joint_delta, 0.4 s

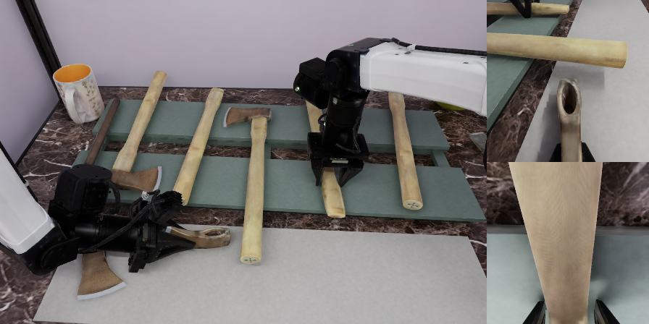R joints 41 140 123 -75 -1 38, 363 -111 46, -5 0 -100, -1 -100 0, 43. L joints -28 106 16 54 43 28, 224 148 30, 20 -89 -42, -98 -21 -3, 13. Camera -120 30 562, 71 4 -70, 5 -100 -1

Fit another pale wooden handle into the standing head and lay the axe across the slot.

R500500503498499500496 L501502499494502497487
